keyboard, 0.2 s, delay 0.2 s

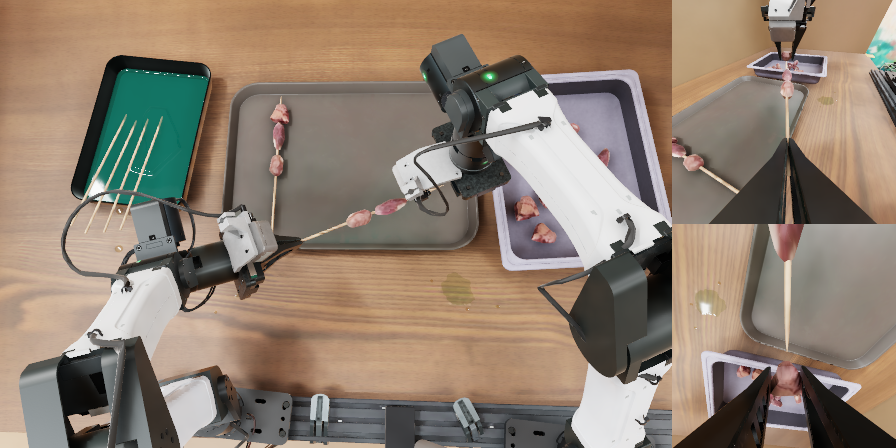R 150 758 307, 6 100 4, -36 -1 93, 30. L -94 775 215, 88 33 33, 36 0 -93, 3. Camera 880, -4 95 30, 100 4 0

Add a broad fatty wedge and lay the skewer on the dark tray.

R> a3 f1 s2 x4 L> x3
